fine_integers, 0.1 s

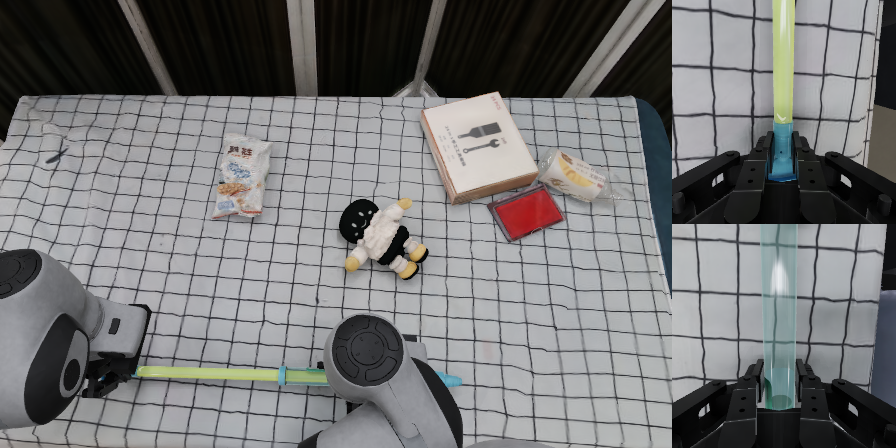R 300 -40 44, -1 -1 -100, -100 -6 1, 26. L 279 335 45, -20 -1 -98, -98 -6 21, 15. Camera 246 -9 823, 38 3 -93, 9 -100 1
29956,-3965,4406,22761,-21440,-85,2558,27913,33512,4540,21709,-20479,-2130,1501

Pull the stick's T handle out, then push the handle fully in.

30221,-3771,3890,22864,-21506,-23,5,28490,25487,3825,21851,-20438,-1977,41
